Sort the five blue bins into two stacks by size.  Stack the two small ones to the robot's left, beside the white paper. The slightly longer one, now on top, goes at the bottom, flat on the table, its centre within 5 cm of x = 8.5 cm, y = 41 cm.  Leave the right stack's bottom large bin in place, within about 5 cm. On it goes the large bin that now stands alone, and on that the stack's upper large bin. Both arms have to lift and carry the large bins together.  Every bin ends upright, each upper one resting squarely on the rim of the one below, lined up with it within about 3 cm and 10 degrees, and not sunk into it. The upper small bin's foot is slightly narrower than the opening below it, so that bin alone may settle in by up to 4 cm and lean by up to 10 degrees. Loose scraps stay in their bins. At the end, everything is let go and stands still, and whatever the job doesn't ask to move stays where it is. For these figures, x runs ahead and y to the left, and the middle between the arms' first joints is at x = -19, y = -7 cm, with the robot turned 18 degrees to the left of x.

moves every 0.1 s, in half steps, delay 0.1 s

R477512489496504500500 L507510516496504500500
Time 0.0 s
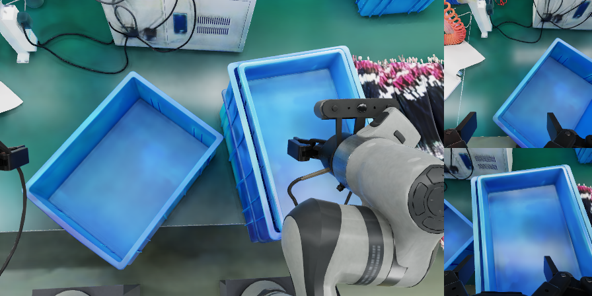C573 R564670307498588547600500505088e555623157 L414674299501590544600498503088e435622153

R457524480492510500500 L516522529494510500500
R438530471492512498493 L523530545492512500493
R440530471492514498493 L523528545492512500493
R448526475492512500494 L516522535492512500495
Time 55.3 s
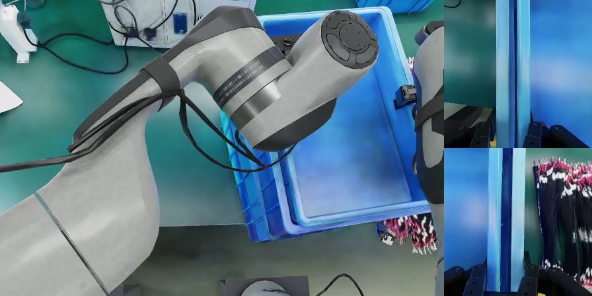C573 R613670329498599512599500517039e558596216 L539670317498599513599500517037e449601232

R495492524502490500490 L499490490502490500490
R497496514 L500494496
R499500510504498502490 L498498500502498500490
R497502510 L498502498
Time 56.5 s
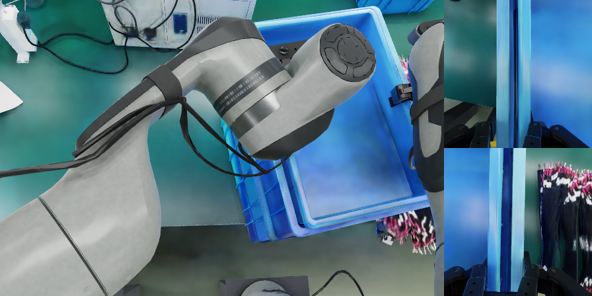C573 R612673332496599513597501523039e559596218 L540673316498599514597499523037e449600231

R496502506 L496504498
R496502506 L496504498
R496502506 L496504498
R496502506 L496504498
R496502506 L496504498
R496502506502500500515 L496504498500500502517
R496502506502500500515 L496504498500500502517
R496502506502500500515 L496504498500500502517
R494502502500500500510 L498498500500500502510
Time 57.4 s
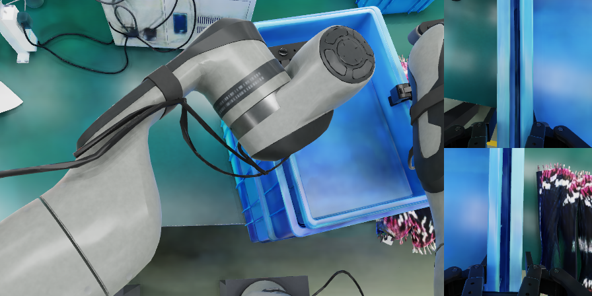C573 R613673332497599514597500523048e559596218 L539674315497599513597500523048e449600231

R496498502 L500494502
hold
hold
hold
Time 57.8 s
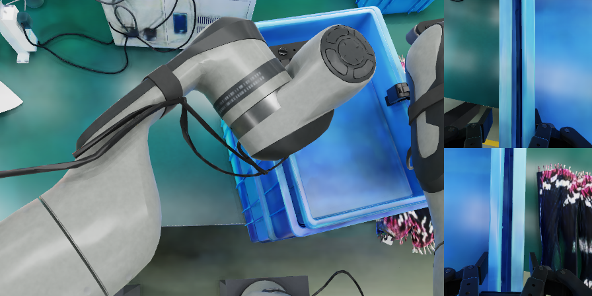C573 R612673333497599514597500523054e559596218 L539673315497599514597500523054e449600231

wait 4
R502474498494500498500 L502474500494500498500
R504448496490502499500 L504448500490502497500
R500446494486502497494 L506446500486502497495
R498468492486502497494 L510468499486502497495
R494498494488500497487 L516498499488502497488
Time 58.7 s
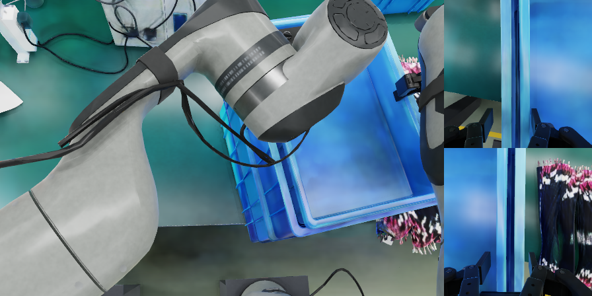C573 R612665331498600507598500522050e559596220 L540665316498600507597500523050e450601234

R492504496492500498492 L512504501490502499491
R492510494494500498493 L508506498492500498493
R494506496496500498500 L508504498494500498500
R498504498 L504502498
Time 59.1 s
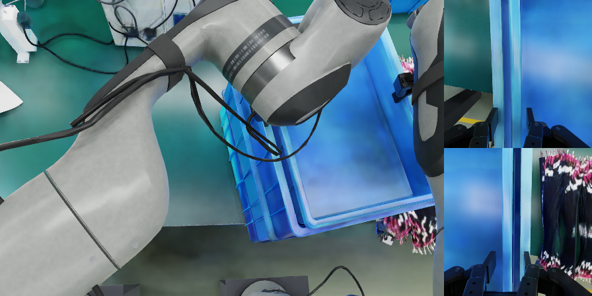C573 R610665330499600501598500522039e559596222 L542666316499600501598500522040e453603237

hold
hold
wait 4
R500500500500500500460 L500500500500500500460
R500500500500500500460 L500500500500500500460
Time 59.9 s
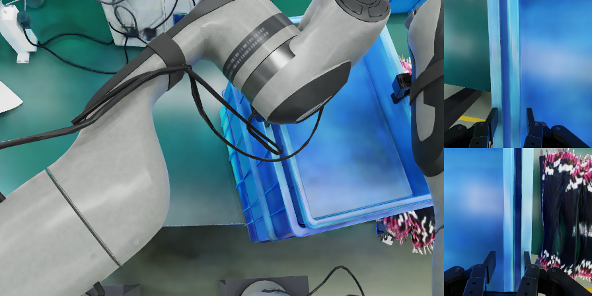C573 R610666330500600500598500522038e559596223 L543666315500600500598500522038e453603238

R500500500500500500462 L500500500500500500463
R500500500500500500472 L502502500500500500474
R500500500500500500481 L500502500500500500484
R500500500500500500487 L500502500500500500487
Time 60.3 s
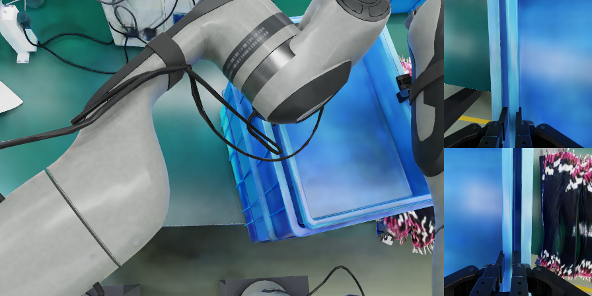C573 R610666330500600500598500522013e559596223 L543666315500600500598500522013e453603238

R500500500500500500487 L500502500500500500487
R500500500500500500487 L500502500500500500487
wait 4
R500470500 L500478500
R500442500 L500454500
R500406500 L500416500
R498396500 L498398498
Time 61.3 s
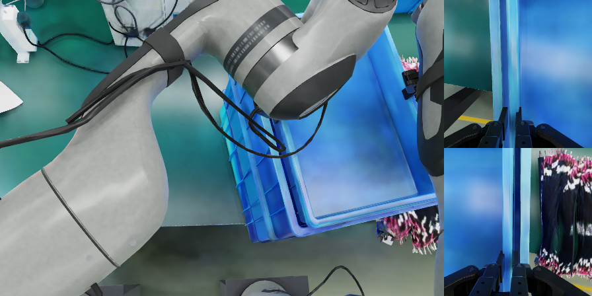C573 R610659330500600500598500522013e559596223 L543660316501600500598499522013e453604238

R478406501 L480404499
R460416500 L460414498
R438454496 L438452498
R429482492 L430482494
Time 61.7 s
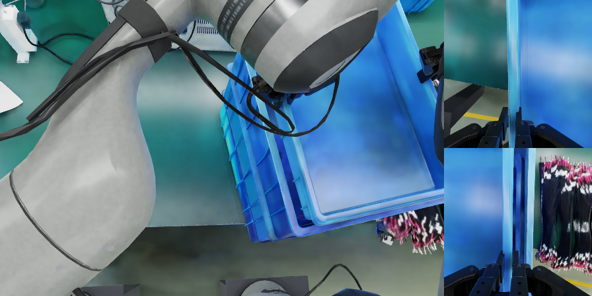C573 R605641330500600500598500522013e559596224 L538643315500600500598500522013e453604239

R427504490500502500490 L427504492500502500490
R429500492 L430502496
R429494492 L430496494
R429496492 L432496494
